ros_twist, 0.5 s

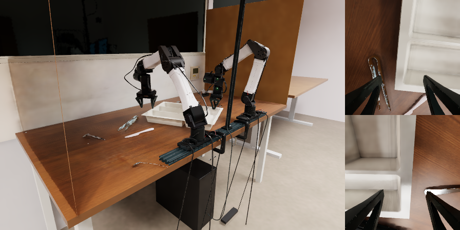R 218 -198 59, 8 3 -100, 41 -91 0, 69. L 438 197 91, 7 -7 -100, -85 -52 -2, 69. Camera -530 913 428, 69 -66 -31, -69 -72 0

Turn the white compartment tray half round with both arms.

right_twist: {linear: {x: 0.001, y: 0.000, z: -0.018}, angular: {x: 0.00, y: -0.01, z: 0.00}}
right_gripper: {position: 0.070}
left_twist: {linear: {x: 0.008, y: 0.001, z: -0.050}, angular: {x: -0.01, y: 0.00, z: -0.07}}
left_gripper: {position: 0.070}
